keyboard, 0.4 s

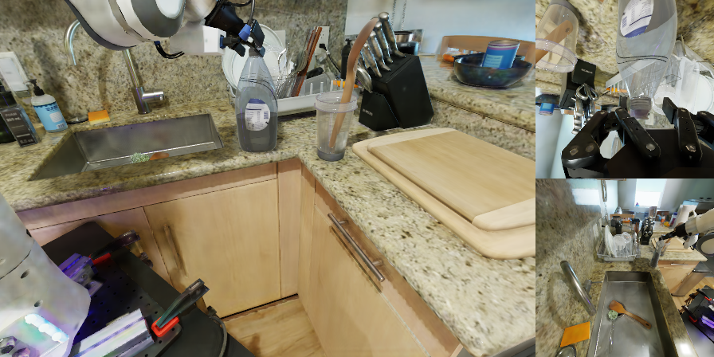R -43 88 707, 46 62 64, -82 3 57, 57. Camera 348, -2 54 84, 100 4 0

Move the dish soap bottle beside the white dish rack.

> x57
